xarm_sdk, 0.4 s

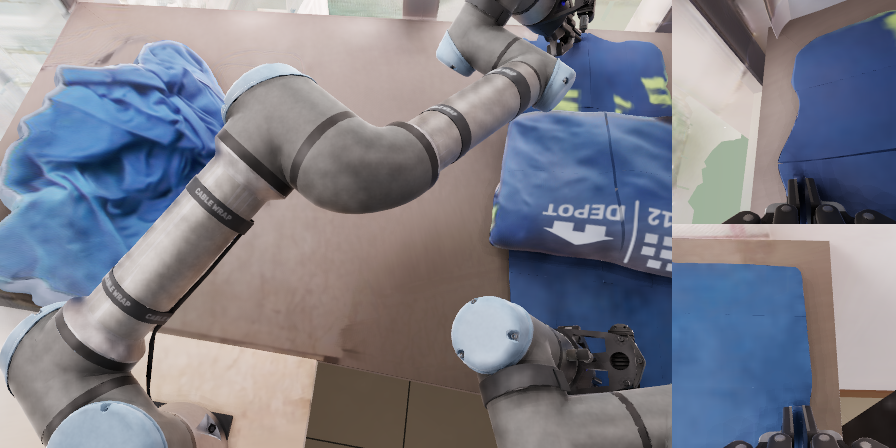R 189 -273 35, 2 -61 -79, -100 -3 0, 10. L 852 -275 33, 32 -63 -70, -92 -2 -40, 8. Camera 63 9 757, 41 14 -90, 16 -98 -8
right.set_servo_cartesian([188.6, -273.4, 35.4, -179.7, -37.9, -88.4])
right.set_gripper_position(93)
left.set_servo_cartesian([852.3, -275.4, 32.7, -150.5, -35.9, -106.9])
left.set_gripper_position(82)

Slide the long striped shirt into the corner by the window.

right.set_servo_cartesian([185.8, -275.5, 30.2, -180.2, -38.0, -88.4])
right.set_gripper_position(0)
left.set_servo_cartesian([853.5, -278.8, 22.7, -150.4, -35.9, -107.3])
left.set_gripper_position(0)
